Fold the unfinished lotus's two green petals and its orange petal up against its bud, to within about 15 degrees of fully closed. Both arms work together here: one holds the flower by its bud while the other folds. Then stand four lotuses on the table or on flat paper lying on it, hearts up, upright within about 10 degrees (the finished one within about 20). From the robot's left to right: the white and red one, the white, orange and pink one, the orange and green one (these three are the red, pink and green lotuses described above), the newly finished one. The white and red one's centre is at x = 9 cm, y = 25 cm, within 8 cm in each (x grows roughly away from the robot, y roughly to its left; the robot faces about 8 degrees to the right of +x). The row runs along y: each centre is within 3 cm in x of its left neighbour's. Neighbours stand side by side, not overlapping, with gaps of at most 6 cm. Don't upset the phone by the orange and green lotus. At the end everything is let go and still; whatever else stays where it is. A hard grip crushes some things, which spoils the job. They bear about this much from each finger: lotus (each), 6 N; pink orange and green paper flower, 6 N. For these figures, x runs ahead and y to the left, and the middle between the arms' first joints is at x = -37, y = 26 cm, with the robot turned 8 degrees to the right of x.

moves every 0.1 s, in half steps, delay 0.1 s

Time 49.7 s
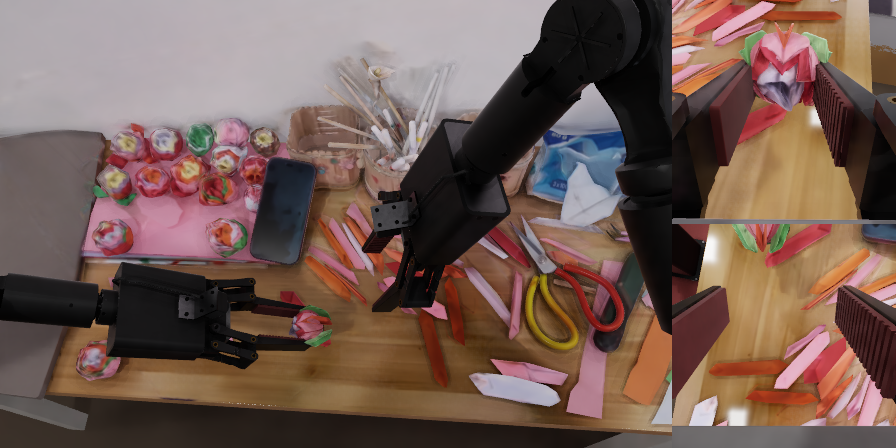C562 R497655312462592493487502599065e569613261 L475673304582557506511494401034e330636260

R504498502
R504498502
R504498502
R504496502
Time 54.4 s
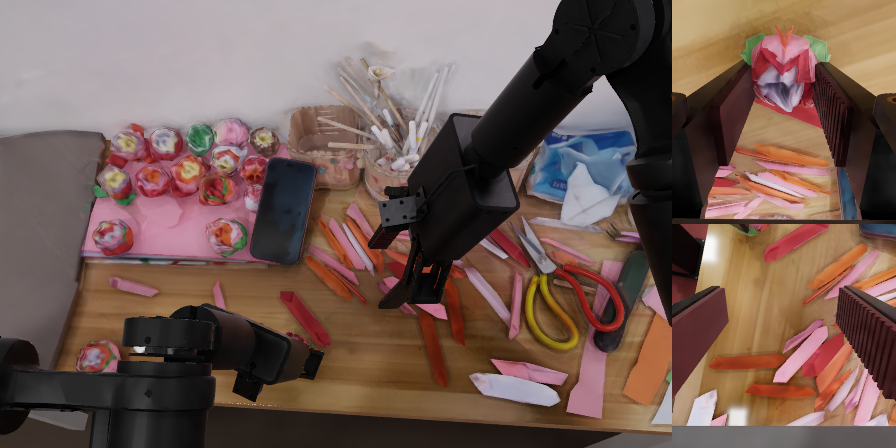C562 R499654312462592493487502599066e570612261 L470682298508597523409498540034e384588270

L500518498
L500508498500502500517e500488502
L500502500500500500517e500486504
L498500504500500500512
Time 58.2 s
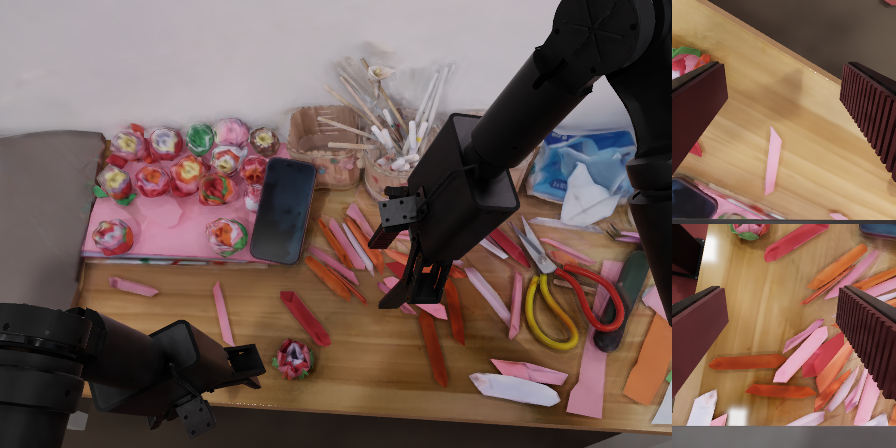C562 R499654312462592493487502599066e570612261 L451675283507599508413510452067e368605274

L443496516491438493500e459554489
L437498521492438495500e459552487
L433500523492436495500e461550485
L430500525492436495500e461548483
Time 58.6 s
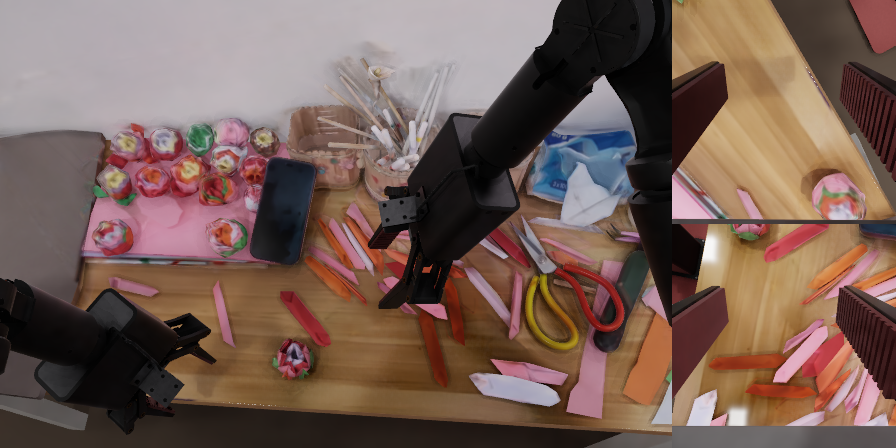C562 R499654312462592493487502599066e570612261 L439674287508599506446509417067e359616272

L428502525492438497500e463546481
L426504523492438497500e464542479
L425506521494442498500e464540479
L425508519494446500500e466534480
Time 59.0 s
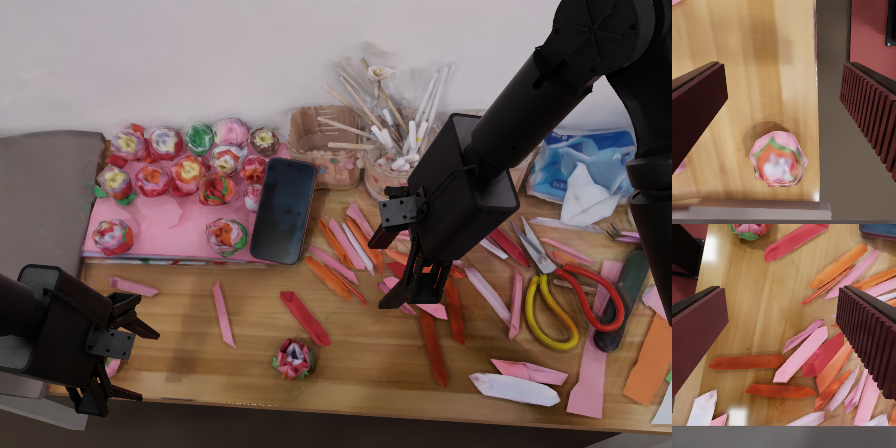C562 R499654312462592493487502599066e570612261 L424674293509600504491505401067e352625268

L429508517494450498500e470530480
L435506515496454498500e473528482
L443506510496460500500e479522483
L454506507496470502500e485516487
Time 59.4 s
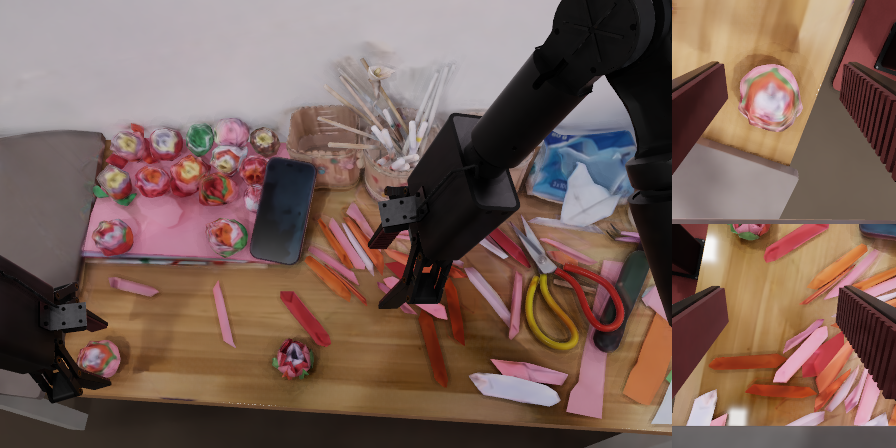C562 R499654312462592493487502599066e570612261 L410675297508600504528501404067e346631264

L466506504498480500500e487510491
L480502503498488500500e492508495
L492502501e498502498
hold
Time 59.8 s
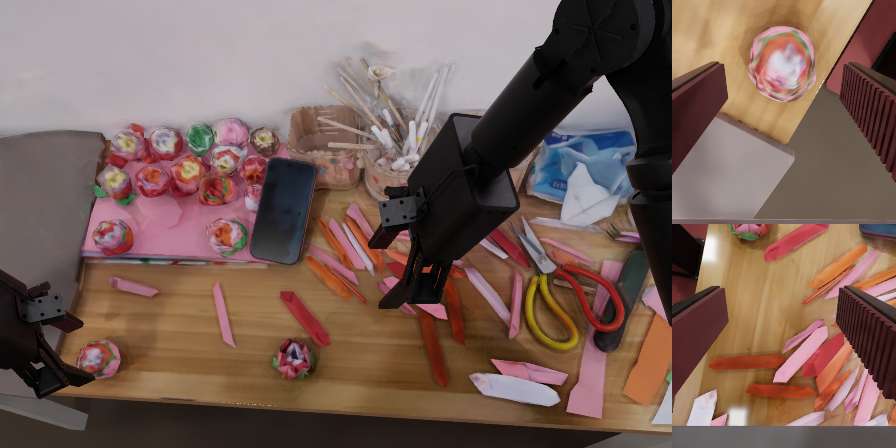C562 R499654312462592493487502599066e570612261 L403676298507600502541500409067e343634263

hold
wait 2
L500508502
L502518502
L504522502
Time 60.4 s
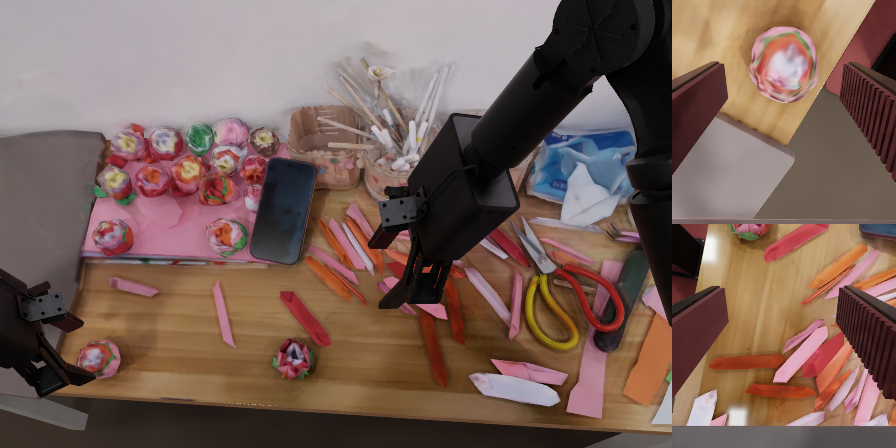C562 R499654312462592493487502599066e570612261 L404677298507600503541500409067e343634263

L502524502e480500503
L500524500e476500506
L498524500
L500524500
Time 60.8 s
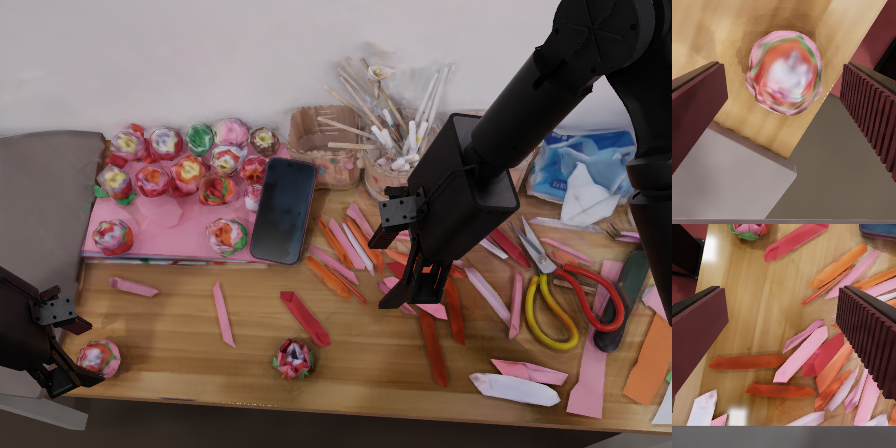C562 R499654312462592493487502599066e570612261 L404681298507600503541500409067e340634262

L500524500
L500524500
L498522500e482500501
L498514500e482496505
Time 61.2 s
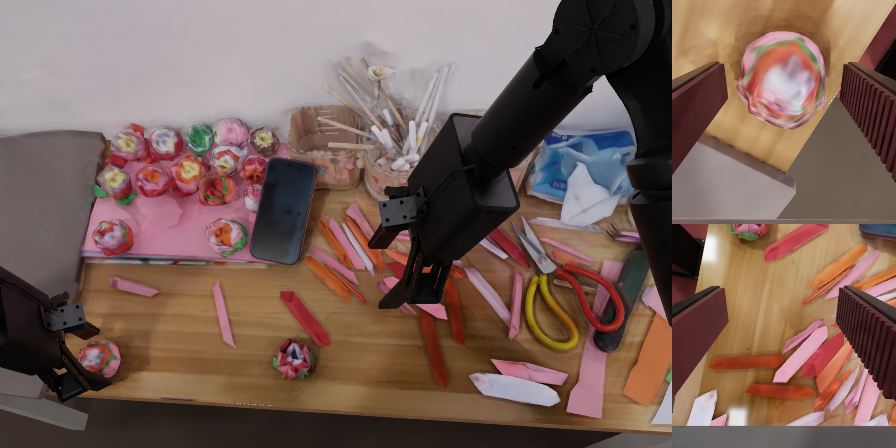C562 R499654312462592493487502599066e570612261 L405686298507600503541499409067e339635261

L498512502500500500490
L500514500500500500490
L500510498500500500493
L500504500500500500495
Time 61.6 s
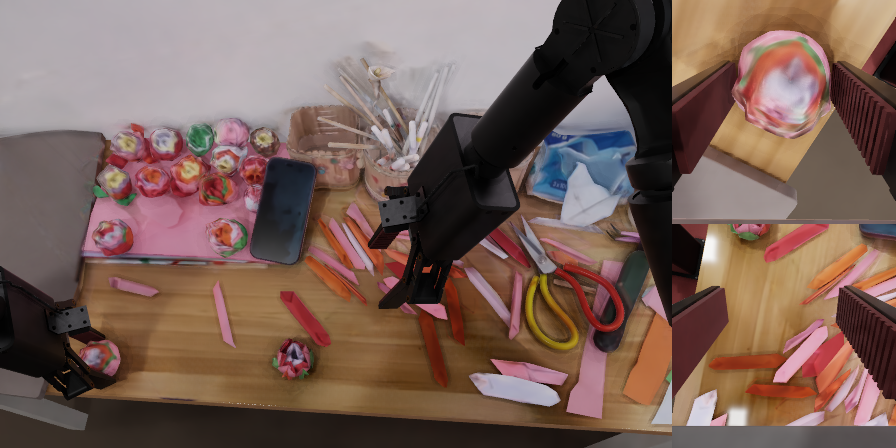C562 R499654312462592493487502599066e570612261 L404689298507600502541499409055e336635261

hold
hold
hold
hold
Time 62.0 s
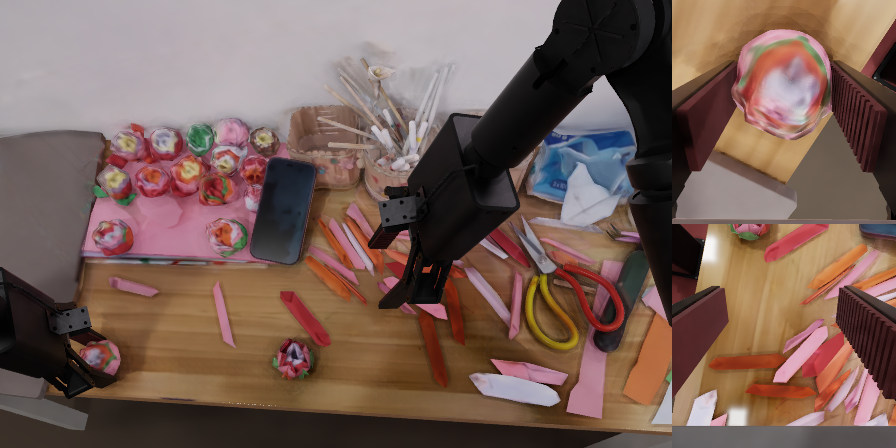C562 R499654312462592493487502599066e570612261 L404689298507600502541499409051e336635261

hold
L500500500500500500495
L500500500500500500495
hold
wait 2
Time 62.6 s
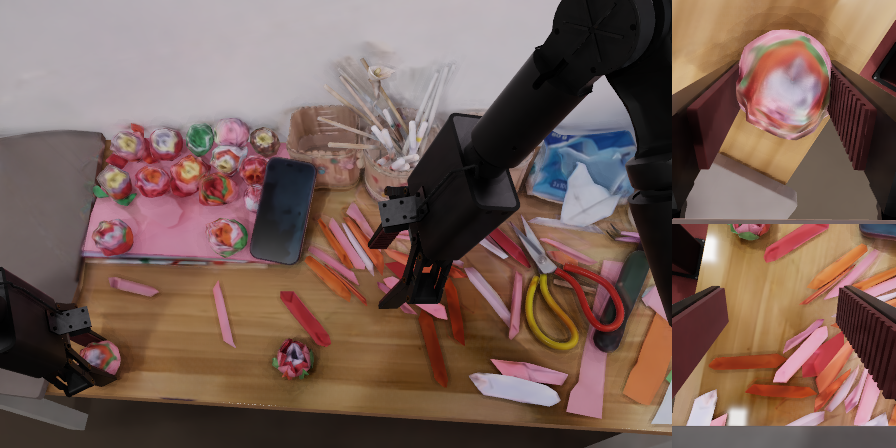C562 R499654312462592493487502599066e570612261 L404689298507600502541499409046e336635261

hold
L500490500
L500480500
L500476500
L500476500e497488516
L500476500e497486516
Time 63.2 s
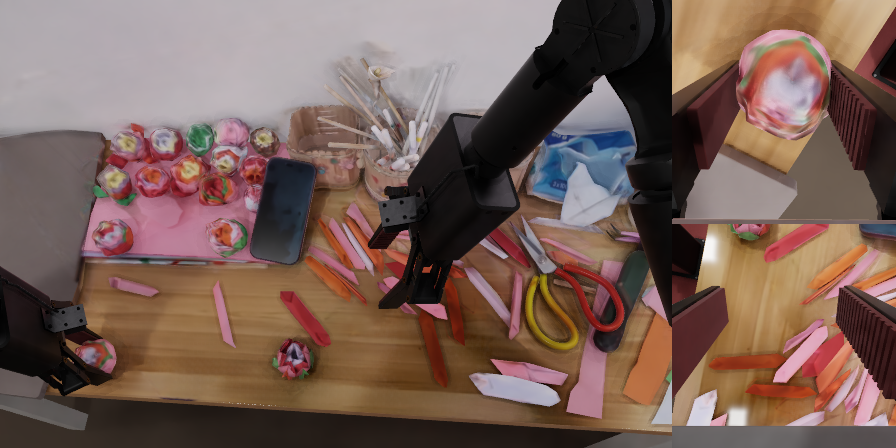C562 R499654312462592493487502599066e570612261 L404686298507600502541499409046e337634263

L498474502
L500486502
L502496502
hold
